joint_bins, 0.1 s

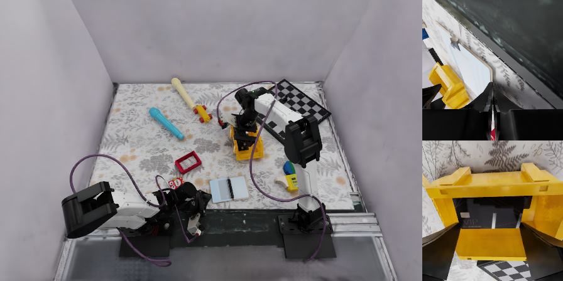R joints 27 126 107 -70 -14 -66, 370 -106 68, -8 23 -97, 100 6 -7, 85. L joints -65 65 4 17 13 102, 111 63 11, 11 -73 -67, -9 66 -74, 0. Camera -195 54 953, 53 0 -85, -1 -100 -1

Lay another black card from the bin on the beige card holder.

128 128 128 128 128 128 220 128 128 128 128 128 128 0
